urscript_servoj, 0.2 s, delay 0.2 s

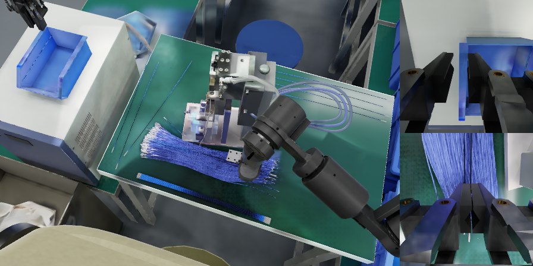R joints -35 98 27 -77 33 102 -24, 409 -60 47, 25 -1 -97, 97 0 25, 1. L joints -161 -67 125 -42 -42 104 -4, 561 579 199, 0 0 -100, 1 -100 0, 16. Camera 69 -40 938, 40 13 -91, 32 -95 0
servoj([-0.6087, 1.7085, 0.4680, -1.3426, 0.5795, 1.7852, -0.4197]) # right
rq_move(253) # right
servoj([-2.8155, -1.1688, 2.1878, -0.7262, -0.7367, 1.8172, -0.0687]) # left
rq_move(203) # left

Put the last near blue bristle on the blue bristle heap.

rq_move(203) # right
servoj([-2.8084, -1.1671, 2.1886, -0.7320, -0.7352, 1.8159, -0.0698]) # left
rq_move(196) # left
